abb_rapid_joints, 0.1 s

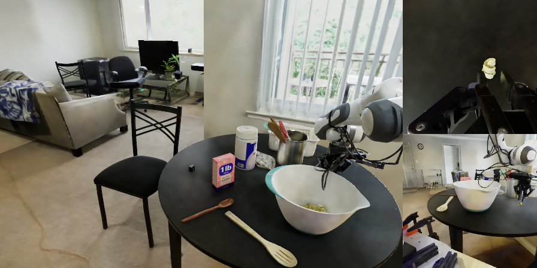R joints -21 58 -9 -72 11 130 -1, 669 -337 42, 0 0 -100, 51 86 0, 24. Camera -93 513 701, 87 -25 -42, -28 -96 0
MoveAbsJ [-20.5,57.7,-8.9,-71.7,11.5,130.1,-0.8], vmax, fine, tool0;
g_MoveTo 23.7;

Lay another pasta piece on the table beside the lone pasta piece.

MoveAbsJ [-19.2,48.7,-10.7,-76.7,12.6,126.3,5.2], vmax, fine, tool0;
g_MoveTo 24.0;
